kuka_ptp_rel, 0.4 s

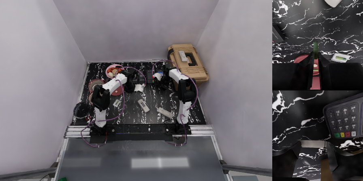R joints 9 118 90 -55 -11 -56, 395 -241 34, 8 19 -98, 92 -40 0, 61. L joints -34 113 94 -67 13 73, 314 90 88, -5 -25 -97, -96 28 -2, 9. Camera -179 32 952, 50 0 -86, -1 -100 0

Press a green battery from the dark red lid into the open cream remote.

R: GRIP(55.6)
L: PTP_REL {A1 -7.09, A2 3.67, A3 5.27, A4 -5.33, A5 -1.52, A6 3.07}
L: GRIP(0.0)
